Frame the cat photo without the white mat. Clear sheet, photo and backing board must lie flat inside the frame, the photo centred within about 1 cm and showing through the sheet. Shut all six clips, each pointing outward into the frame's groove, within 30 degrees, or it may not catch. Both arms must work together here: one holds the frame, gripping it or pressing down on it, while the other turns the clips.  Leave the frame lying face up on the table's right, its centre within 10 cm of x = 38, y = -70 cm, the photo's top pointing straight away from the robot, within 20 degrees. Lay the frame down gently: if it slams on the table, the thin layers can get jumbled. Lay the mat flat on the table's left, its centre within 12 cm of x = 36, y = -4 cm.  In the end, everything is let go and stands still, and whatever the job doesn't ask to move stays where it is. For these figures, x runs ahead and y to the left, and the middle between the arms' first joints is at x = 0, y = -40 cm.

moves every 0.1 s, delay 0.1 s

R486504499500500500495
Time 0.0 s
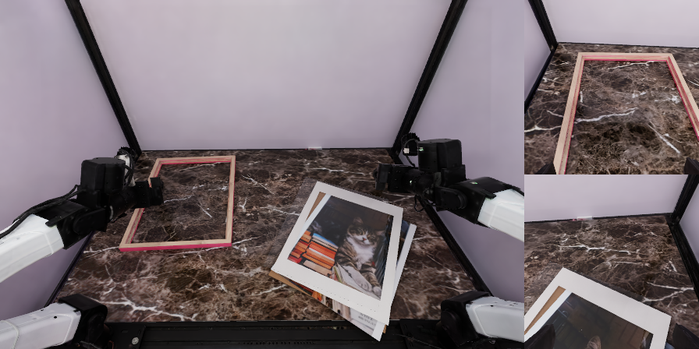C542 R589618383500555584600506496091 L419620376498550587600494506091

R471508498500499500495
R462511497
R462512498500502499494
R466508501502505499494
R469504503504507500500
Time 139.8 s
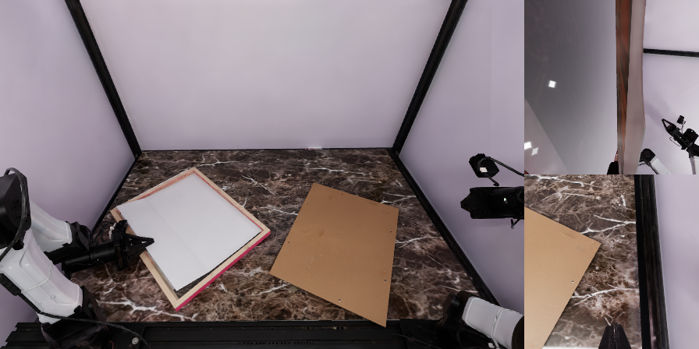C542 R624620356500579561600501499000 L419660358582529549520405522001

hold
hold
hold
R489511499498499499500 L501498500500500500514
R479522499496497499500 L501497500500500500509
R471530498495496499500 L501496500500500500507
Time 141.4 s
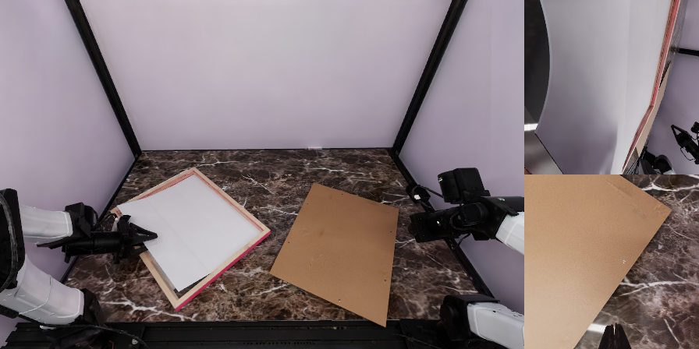C542 R596646353492589544599501516000 L421657358574555538541418540026

R476540499495500498500 L494501504494498506500
R481535499497501498500 L494500503497498504500
R488531500 L490498500499498503500
R495529502501502498500 L486495497500499503500
R499528501501502498500 L482493494501499503500
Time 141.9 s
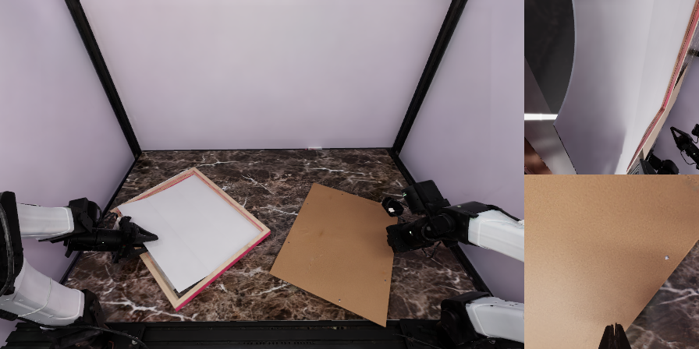C542 R589658352492592538599502517000 L421658356571561535543423547026

R500526500 L479492493501500503500
R500520500 L479492491502501504500
R500517499 L481493490502502504500
R500515499 L484486491502502503500
R501514497 L487479493502502503500
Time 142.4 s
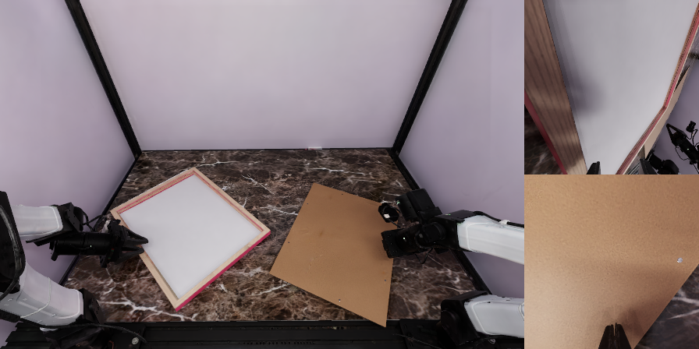C542 R588664353492592538599502516000 L415657352569563535544424549026

R501513496 L490476496503502502500
R501511495 L493477498503502502500
R501510494 L495482498
R502509494 L495484499
R502510493 L494485501
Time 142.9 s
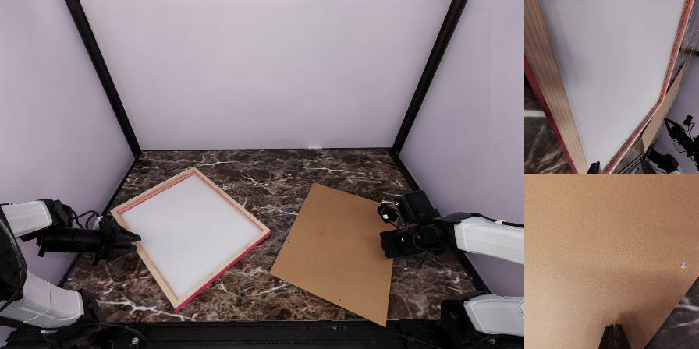C542 R588665354492591540599502516000 L413650350569563535545424547026

R502510493 L494485502
R502510492498499497500 L494485502
R502508493 L494486502
R501504496 L493488502
R502504496 L493491503
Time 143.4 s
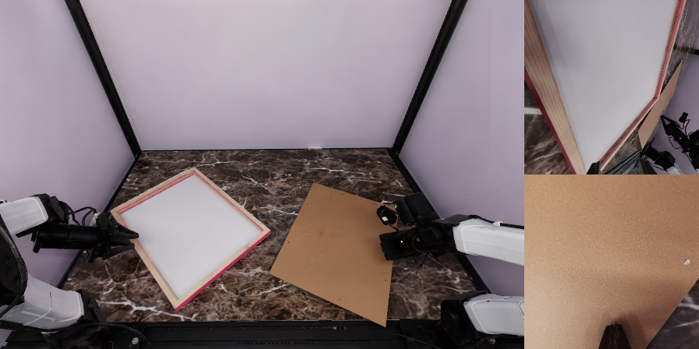C542 R588666354493592540599500516000 L413646350570563535545424547026

R501504495 L493493503
R501504495 L494494503
R502504495 L494495504
R502504495 L493495504503500501500
R501504495 L493495505503500501500
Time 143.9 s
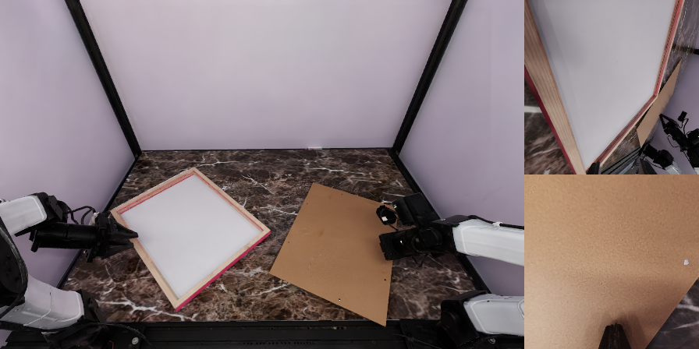C542 R588666354494591540599500516000 L413645350570563534545424547026

R501504495 L494496504
R501504495 L497498502
R501504495
R501504495
R501504495
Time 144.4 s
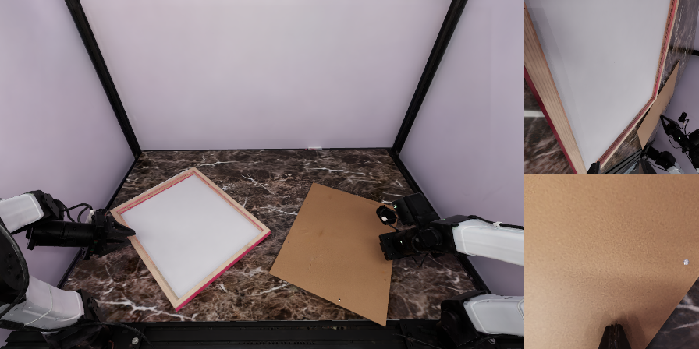C542 R588666354494591540599500516000 L412644351569563536546424545026

R502504495
R501504495
R501504495
R501504495 L501500501516514508500
R501504495 L500500501532529517500
R502504495 L500500501546541524500
R501504495 L500500501554548528500
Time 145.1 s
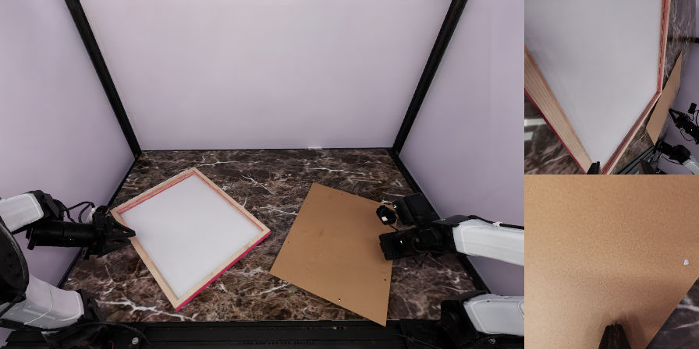C542 R588666354494591540599500516000 L412644351569563536560422520026

R501504495 L508498503547543523507
R501504495 L514496505538536518507
R501504495 L521494507530530513509
R501504495 L524492508527527511505
R502504495 L524490510526524509508
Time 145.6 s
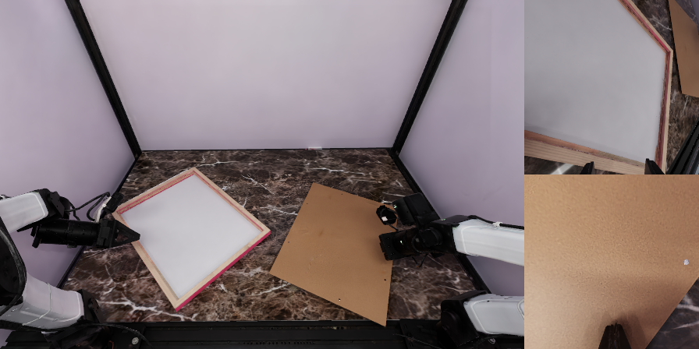C542 R588666354494591540599500516000 L416644351572563531569440460037

R502504495 L523489511525522508506
R501504495 L524489512525521506508
R501504495 L525488513525521505505
R502504495 L525487513525521505508
R501504495 L526486513525521504505
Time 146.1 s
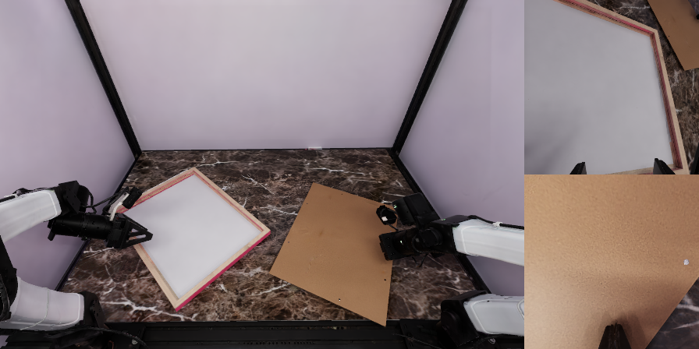C542 R588666354494591540599500516000 L425642353574563526559459431049

R501504495 L527485514525521503508
R501504495 L527485514526522503505
R502504495 L529485514526522502508
R501504495 L529486514526522501505
R501504495 L530488514525521500507
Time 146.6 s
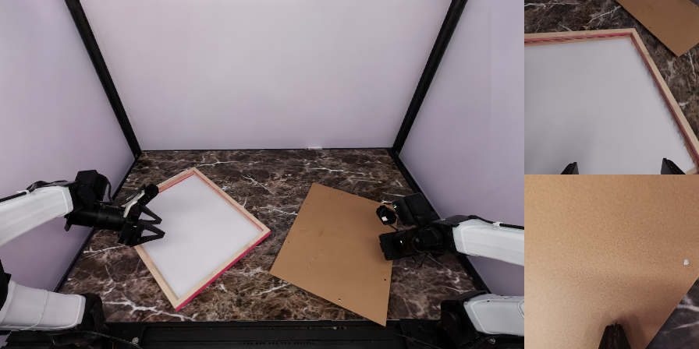C542 R588666354494591540599500516000 L434639355576561521540482410061

R502504495 L531489514524521500500
R501504495 L533488514525521500506
R501504495 L534488515525522499500
R501504495 L534488515526522499505
R501504495 L534490515525521498500
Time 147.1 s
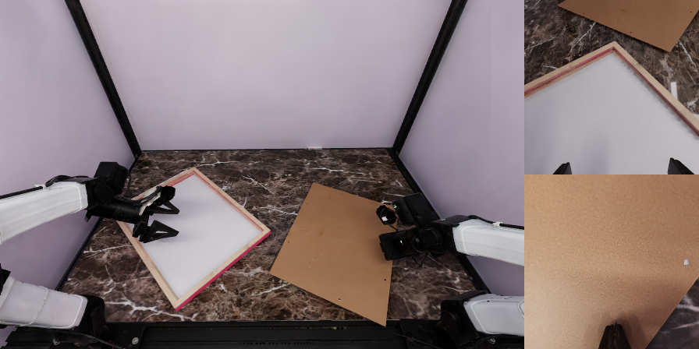C542 R588666354494591540599500516000 L444638359579559515515506401069

R502504495 L536490514526521497500
R501504495 L538490514526521497500
R501504495 L539491515526522496500
R501504495 L540491516526522496500
R501504495 L541492516526522495500
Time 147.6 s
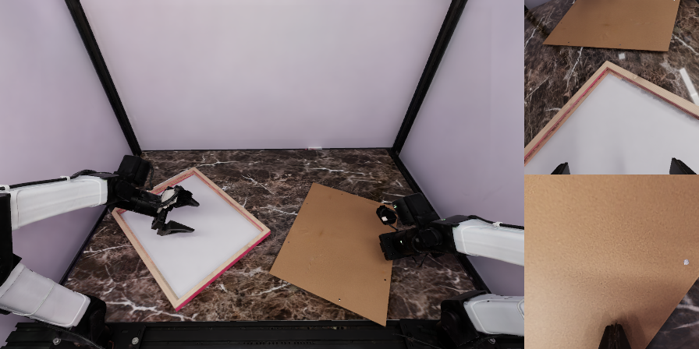C542 R588666354494591540599500516000 L456638363582556509490530405071

R502504495 L543492514526522494500
R502504495 L544492513526522493500
R501504495 L545492513526522492500
R501504495 L546492513526521491500
R501504495 L547492513526521491500
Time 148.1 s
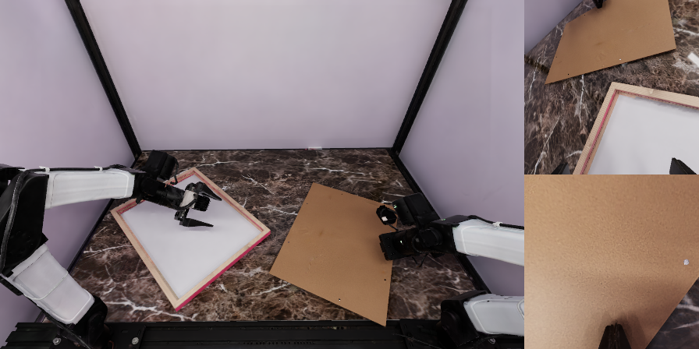C542 R588666354494591540599500516000 L470640368585552501469552421071

R502504495 L548491512526521490500
R501504495 L549491512526522489500
R501504495 L549492512526521489500
R501504495 L549492511526521489500
R501504495 L550493509526521488500
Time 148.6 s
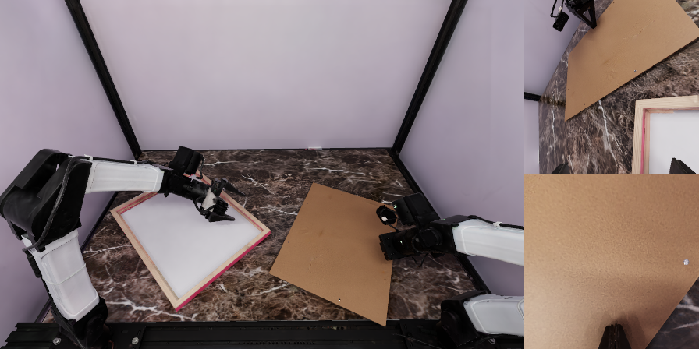C542 R588666354494591540599500516000 L486641374588547494457573446071

R501504495 L550492509526521488500
R501504495 L550493508524520487500
R501504495 L550493507523520487500
R501504495 L550494506518517487500
R502504495 L551494506514515488500
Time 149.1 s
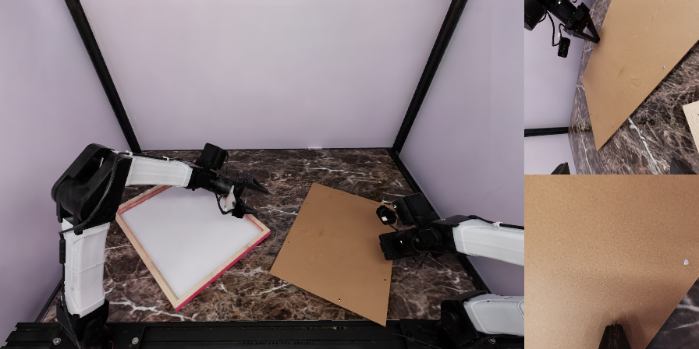C542 R588666354494591540599500516000 L503642380590540485457587477071

R502504495 L551494505510514489500
R501504495 L551494505507513489500
R501504495 L545505503506510491500
R501504495 L539517500505508494500
R501504495 L529520496504506495500
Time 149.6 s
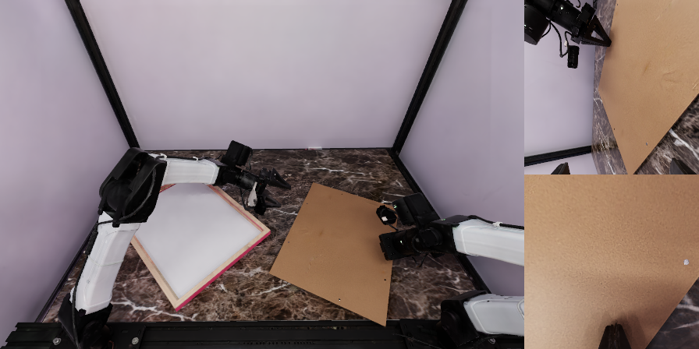C542 R588666354494591540599500516000 L519645385591534478463592490071

R501504495 L523520496504504496500
R501504495 L518516496504503496500
R502504495 L516511498505503495500
R502504495 L515506498504502495500
R501504495 L512505496504502496500
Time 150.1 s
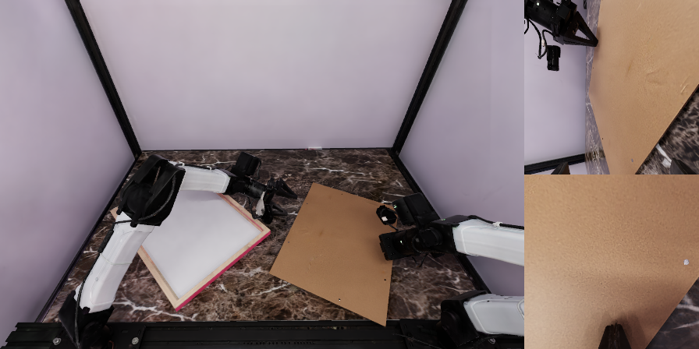C542 R588666354494591540599500516000 L523655386591534477463593491071

R501504495 L511504495503502496500
R502504495 L510504494503502497500
R501504495 L509507493502502497500
R501504495 L509508493502502497500
R501504495 L509508493502502497500
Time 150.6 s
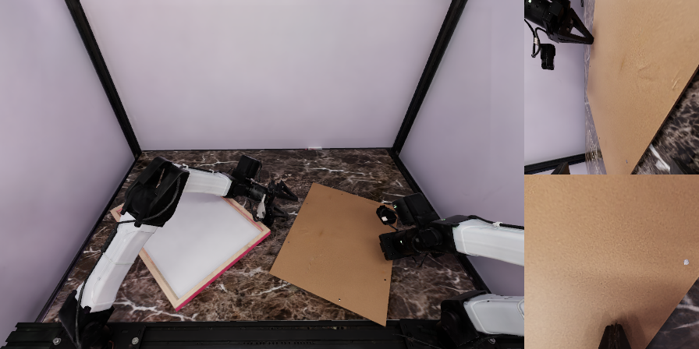C542 R588666354494591540599500516000 L524658387592533477464593493071

R502504495 L508509492501502498500
R502504495 L508507491501502498500
R501504495 L508504491
R501504495 L507504491
R501504495 L507504490
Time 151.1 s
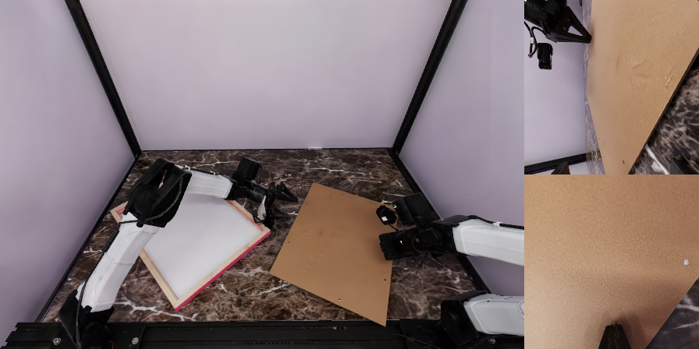C542 R588666354494591540599500516000 L524659387592533478465594494071

R501504495 L507504490
R502504495 L507504490
R502504495 L506504491
R501504495 L503504493
R501504495 L500504497
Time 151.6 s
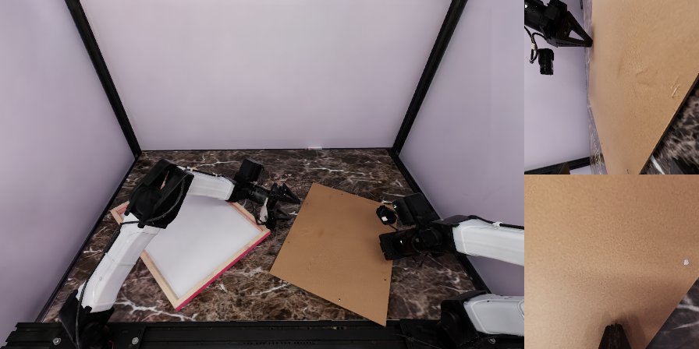C542 R588666354494591540599500516000 L526659385592531477467594497071

R501504495 L498504499
R501504495 L498504499497500502500
R502504495 L498504499497500502500
R501504495 L498504499
R501504495 L498503499
R501504495 L498503499
R502504495 L498503499
R502504495 L498503500
R501504495 L498503500
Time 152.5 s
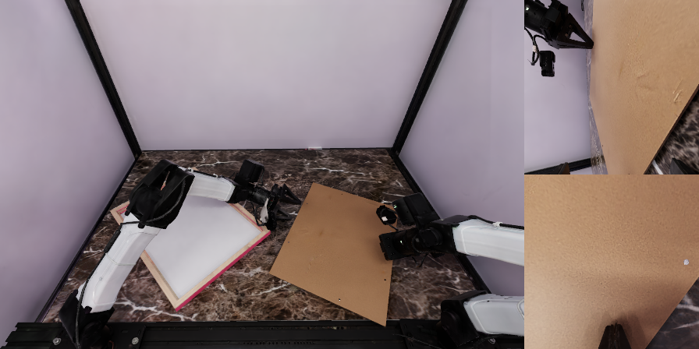C542 R588666354494591540599500516000 L526659385592531476467594497071

R501504495 L499502500
R501504495 L498503500
R502504495 L499503501
R501504495 L501502500503498500500
R501504495 L503502499505497499500
R501504495 L504502498508496498500
R501504495 L506502497509495498500
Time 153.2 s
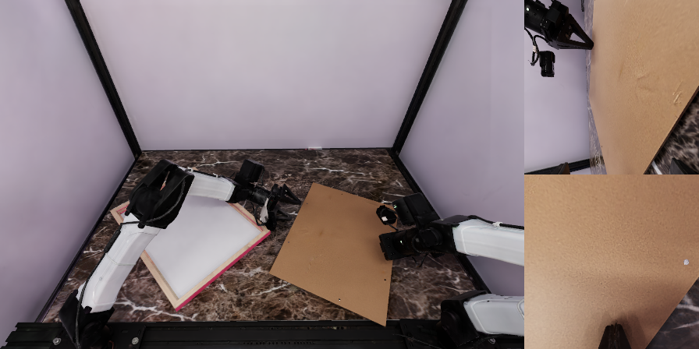C542 R588666354494591540599500516000 L526659384592530476468595497071

R501504495 L509502496509495499500
R501504495 L512502495507496501500
R502504495 L514502494506497501500
R502504495 L516502492506497501500
R501504495 L517502492504499502500
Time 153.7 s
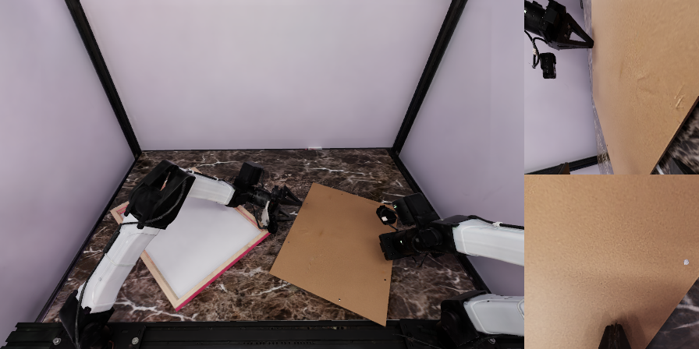C542 R588666354494591540599500516000 L528659384593530479470595502071

R501504495 L517501492503500502500
R501504495 L516501494501500502500
R501504495 L517501493501501501500
R501504495 L519501492502502500500
R501504494 L520501490502503500500
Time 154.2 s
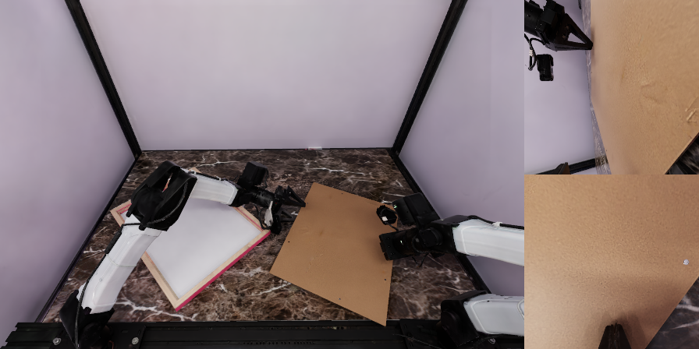C542 R589666354494591541599499516000 L530659383592531478468595501071

R500504494 L519501489502503500500
R500504494 L517501488502502500500
R499504494 L515501488503502500500
R499504494497500501500 L514501488503502500500
R499504494497500501500 L514501488503502500500
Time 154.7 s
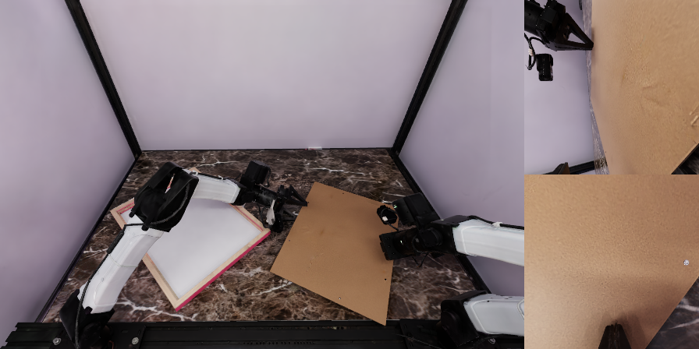C542 R589666354495591541599498516000 L531659384592532477468595500071

R499504494497500501500 L514501488503502499500
R499504494 L513501489503502499500
R499504494 L510501491503501499500
R500504494 L505501495
R500504494
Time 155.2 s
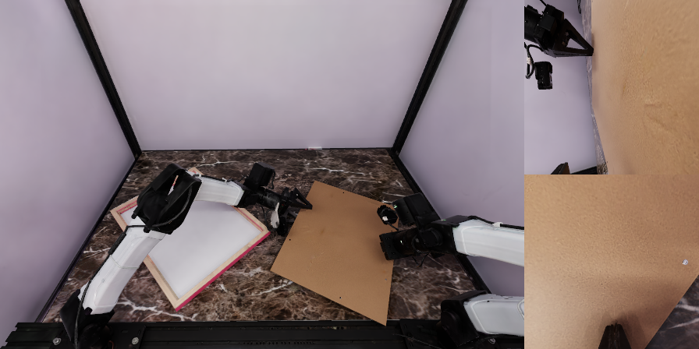C542 R589666354495591541599498515000 L535659380592532476468595503071

R500504494 L498501501
R500504494 L498501502
R500504494 L498501502
R499504494 L498501501
R500504494 L498501501
R500504494 L498501502
R500504494 L498501502
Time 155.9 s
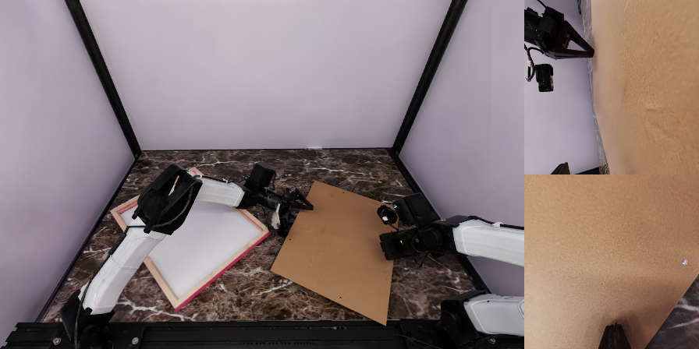C542 R589666354495591541599498515000 L535659380592531476469595504071

R499504494 L498501502
R500504494 L498501502
R500504494 L496497502500500499477
R500504494 L495493502500501497477
R500504494 L494485503501503494460
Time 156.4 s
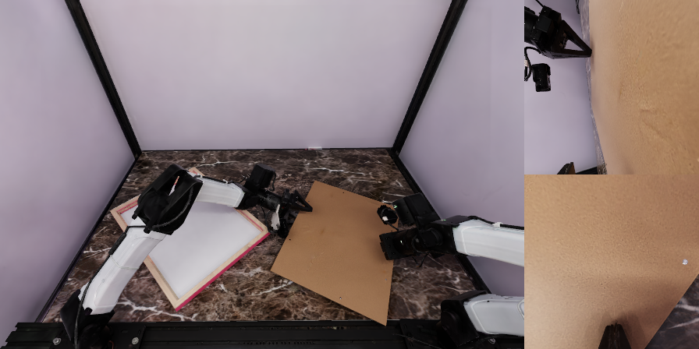C542 R589666354495591541599498515000 L535662380592533477467594503049

R499504494 L495474505503504491473
R499489494497499501500 L495468506504504489461
R499474494497499501500 L495463507505505487476
R499471496 L495463507505505488489
R498458501 L492478507499501496495
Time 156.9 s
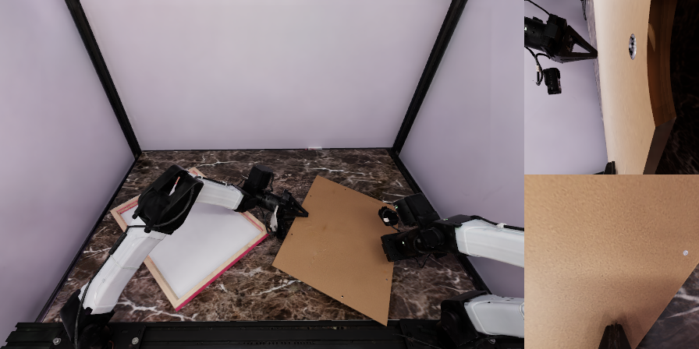C542 R590666349497594534599498516000 L535658379593525473477597509004

R496444513505500502500 L491483508
R495445517508500503500 L491485509
R505446515508500503500 L491486509
R516450510507500502500 L491486510
R518453510507500502500 L493486508
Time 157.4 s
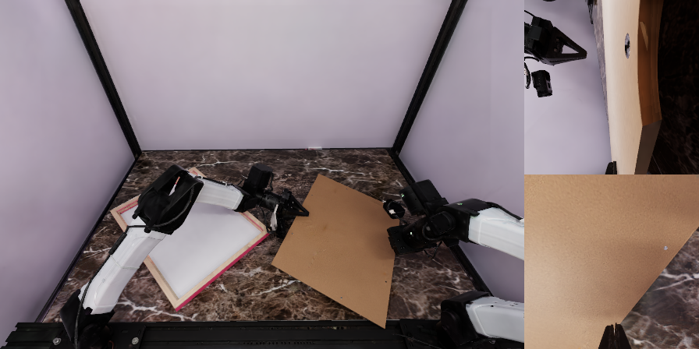C542 R592654349496595532599499514000 L535657378593523472479597509004

R524453511508498502500 L494474507497498497497
R525457509508496501500 L495466507496498494497
R528460509508495501500 L497459506495498491497
R517464511509494501500 L500461506497499491497
R513466512510493500500 L502457505499499489497
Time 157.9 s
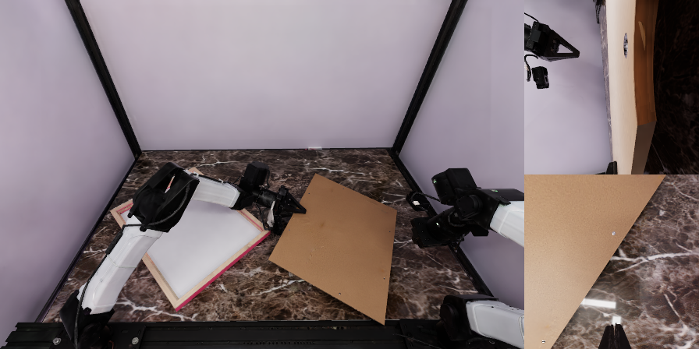C542 R603646348496595531600501510000 L532654379594521472478598501003

R511467512510493500500 L503453505501500488497
R514466514510495500500 L503452505502500487497
R513466515511496500500 L503451505503500487498
R511468515511495499500 L502451505506501486498
R509471515510495499500 L502449505508501486498
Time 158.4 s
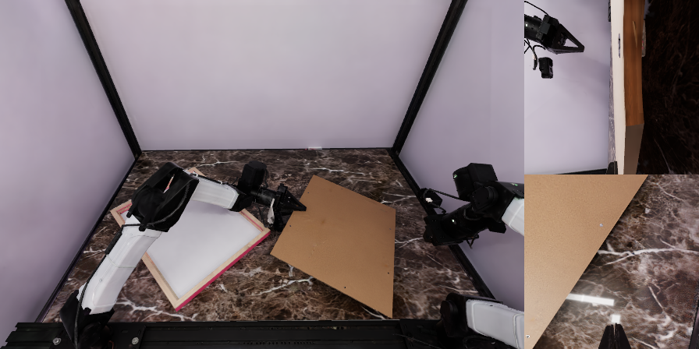C542 R607643347494595530599502512000 L533651379595517473480598491003

R509472515510496499500 L503447505509502485498
R510471516511497499500 L503445504510502485498
R511471516511497499500 L503443503512502484498
R509472516511497498500 L503444502513503484498
R506474516511497498500 L503445502515503484498
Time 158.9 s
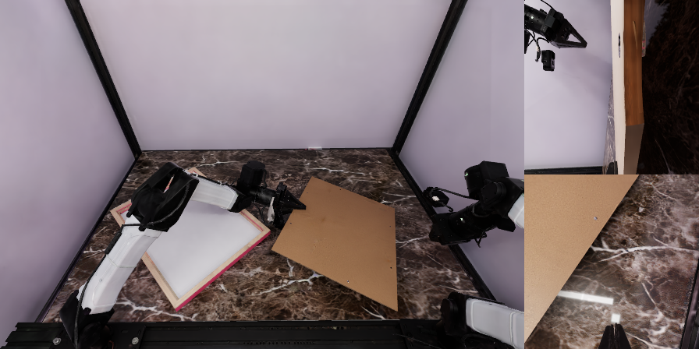C542 R610641346493595530599503513000 L532650379595515474480597485003

R504476516511497498500 L503445503515503484498
R504476516511497498500 L503445502516503484498
R504476516511498498500 L503445502516503484498
R504476516511498498500 L503446502517503484498
R504478515510499498500 L503448502516503484498
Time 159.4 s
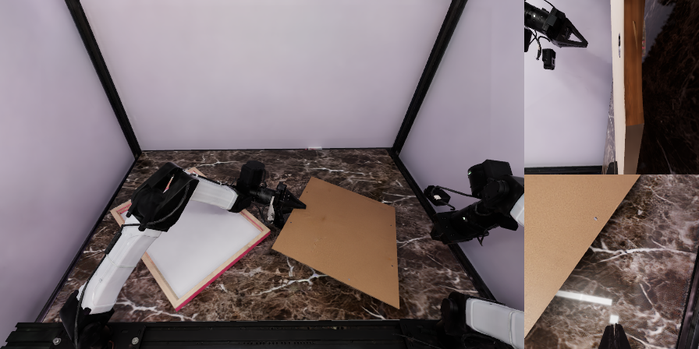C542 R610639347493594532599503515000 L533648380596514474482597485003

R503484511507499499500 L503455502515503486498
R502491508505500499500 L503467502512502489498
R501497505 L503480503509501492498
R501499503 L503490503507500495498
L502495503504499497498
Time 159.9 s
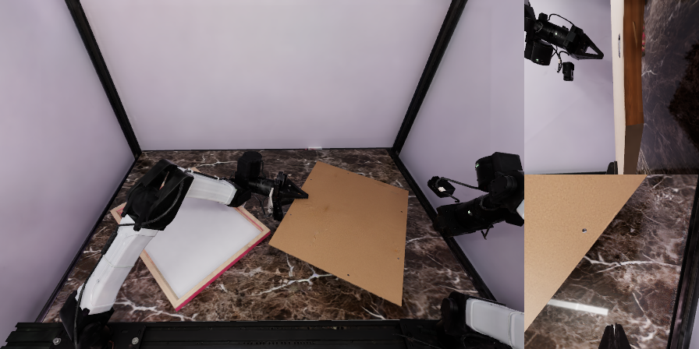C542 R611635350493592538599500516000 L533637379595506471493600496003

L502500503502498498498
L501503503
L501505503
L501507503
R499502499 L501508502498498502498
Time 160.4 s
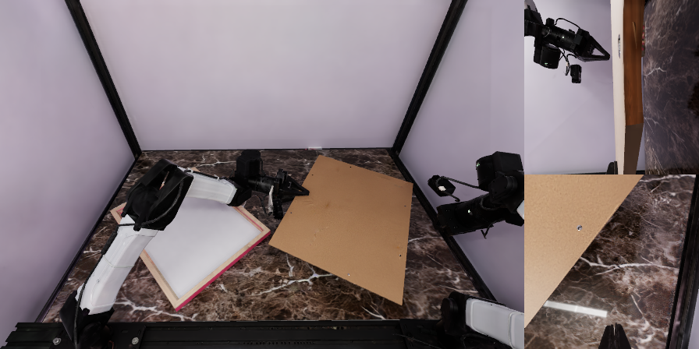C542 R611635350494592539599500516000 L533634380596504471496600500003

R499502499 L501508502498498502498
L501508502498499502498
R499502499 L501508501
R500502499 L500507501
L500507500
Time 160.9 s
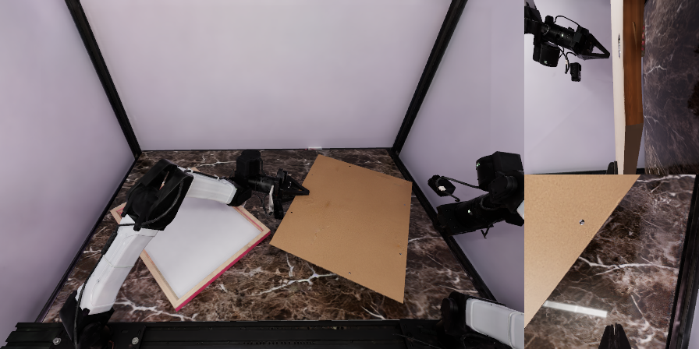C542 R611635350494592539599500516000 L533634380596504472496600500003

L500507500
R500502499 L500506500
L500505500
L500505500
L500504500
